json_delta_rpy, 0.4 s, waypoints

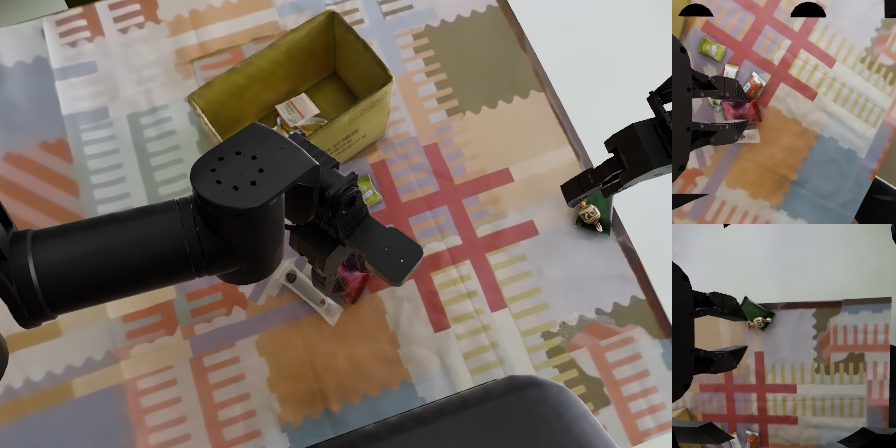R 278 -403 83, 3 4 -100, 4 100 5, 45. L 291 -59 32, -15 -8 -98, -50 87 1, 30. Camera 151 2 793, 27 -9 -96, -33 -94 0

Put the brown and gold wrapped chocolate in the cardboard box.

{"right": {"position": {"x": -19.1, "y": -17.0, "z": -22.4}, "rotation": {"roll": -2.7, "pitch": 1.9, "yaw": 8.4}}, "left": {"position": {"x": 0.3, "y": 0.5, "z": 32.4}, "grip": 0.26}}
